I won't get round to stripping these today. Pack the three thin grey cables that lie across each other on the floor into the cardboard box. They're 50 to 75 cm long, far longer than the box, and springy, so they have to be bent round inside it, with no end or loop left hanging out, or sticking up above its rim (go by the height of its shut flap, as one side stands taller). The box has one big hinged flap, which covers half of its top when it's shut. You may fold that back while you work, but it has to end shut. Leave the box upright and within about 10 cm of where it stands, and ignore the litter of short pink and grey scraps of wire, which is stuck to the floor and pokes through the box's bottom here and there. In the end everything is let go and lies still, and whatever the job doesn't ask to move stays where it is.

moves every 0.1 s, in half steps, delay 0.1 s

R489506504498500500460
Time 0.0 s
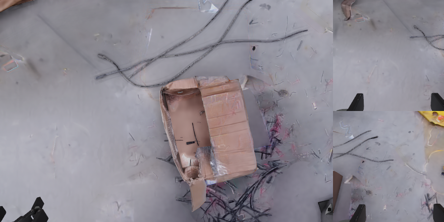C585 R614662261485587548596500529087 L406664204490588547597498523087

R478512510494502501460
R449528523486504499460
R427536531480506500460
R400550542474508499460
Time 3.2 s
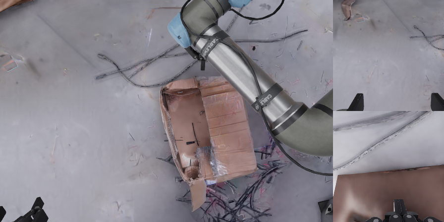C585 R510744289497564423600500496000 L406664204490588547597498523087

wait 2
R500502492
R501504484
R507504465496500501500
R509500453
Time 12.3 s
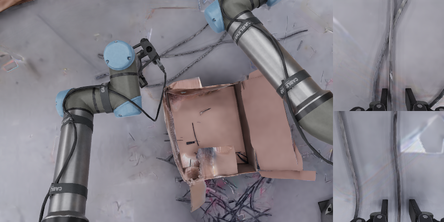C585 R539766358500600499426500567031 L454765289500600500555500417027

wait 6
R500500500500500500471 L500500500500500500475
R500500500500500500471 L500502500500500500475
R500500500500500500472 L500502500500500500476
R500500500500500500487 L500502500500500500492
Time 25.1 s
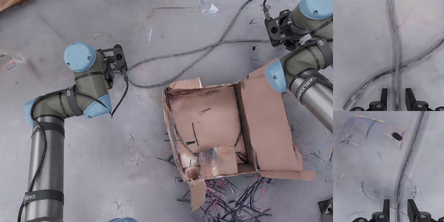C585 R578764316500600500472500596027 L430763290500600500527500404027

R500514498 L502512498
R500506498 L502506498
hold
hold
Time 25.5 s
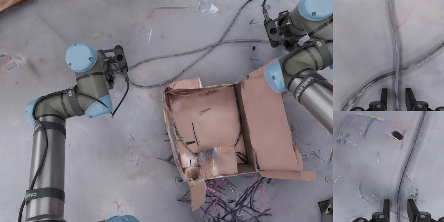C585 R578765316500600500472500596027 L430765290500600500527500404027

hold
R500502500500500498475 L500502498500498500475
R500502500500500498475 L500500500500498500475
R500502500500500500476 L500500500500500500476
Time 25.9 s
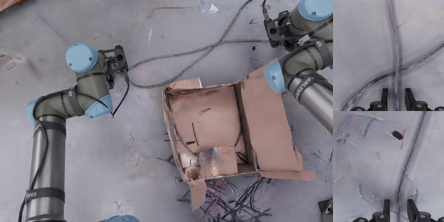C585 R578765316500600500472500596011 L430765289500600500527500404009

R498500500500500500491 L500500500500500500492
hold
hold
hold
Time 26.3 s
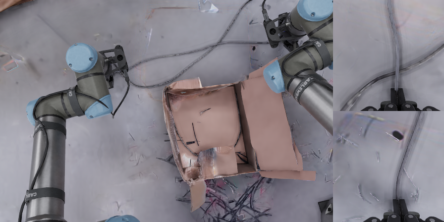C585 R578766316500600500472500596003 L430765289500600500527500404004

R498488502500500500490 L500488502500502500496
R497476504 L501476504
R495446507500496500497 L502446509500506500496
R490422510502492502497 L506422513500508500496
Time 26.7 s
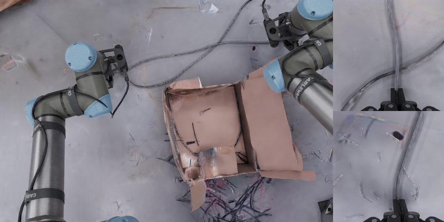C585 R578763316501600499472501596003 L430762290500600500526500403004

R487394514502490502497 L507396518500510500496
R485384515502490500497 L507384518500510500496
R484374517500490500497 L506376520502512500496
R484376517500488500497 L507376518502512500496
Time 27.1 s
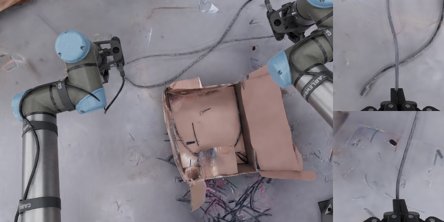C585 R576743319501600499466501594001 L431742293500600499519499402000

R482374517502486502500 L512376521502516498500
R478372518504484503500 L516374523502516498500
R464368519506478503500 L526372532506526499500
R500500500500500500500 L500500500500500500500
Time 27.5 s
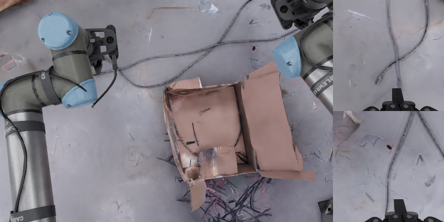C585 R572721322499600500456500590000 L434721297500600501509501400000

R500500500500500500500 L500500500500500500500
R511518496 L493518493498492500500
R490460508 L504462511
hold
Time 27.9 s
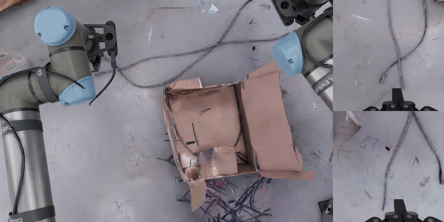C585 R572722322500600500456500590000 L434721297500600501509501400000

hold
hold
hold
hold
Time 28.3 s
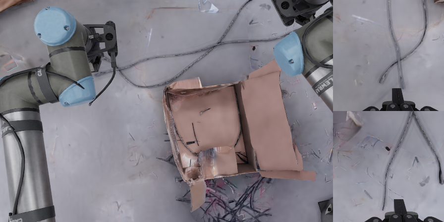C585 R572721322499600500456500590000 L434720297500600501509501400000

hold
hold
R502514498500500500531 L498514498500500500531
R505528497500502500531 L497528493500500500531
R510560492500504500530 L490560488500500500530
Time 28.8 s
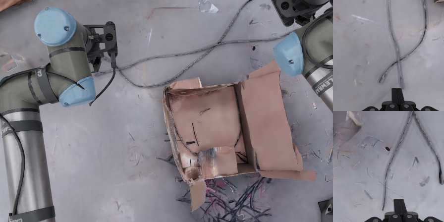C585 R572723322499600500456500590013 L433723297500600501509501400014

R514582490500506500518 L485582483498500500517
R519606487498508500506 L481602480
R519610487498508498500 L482610478
R519608485498508498500 L482608478
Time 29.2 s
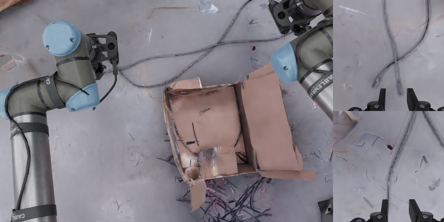C585 R574739320499600500460500592031 L431739293500600501510501400031

R519604487500506498500 L484604479498498500500
R514580490 L489580484
R511558494500504500500 L492558488
R507526497 L495528495
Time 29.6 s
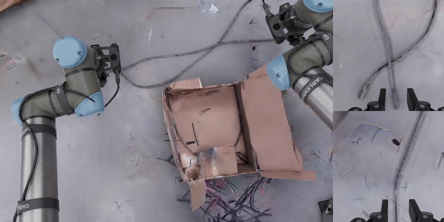C585 R577754318500600501463499593031 L428753290500600500511500401031

R504514499 L496514497
R504504501 L500504500
R504504501
R502504500
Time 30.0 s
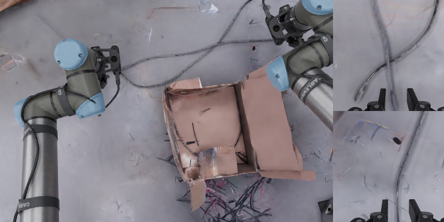C585 R577755317500600500464499593031 L428755290501600500510500401031

hold
hold
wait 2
R500508500 L502508502500496500500
R500518500 L501518504500492500500
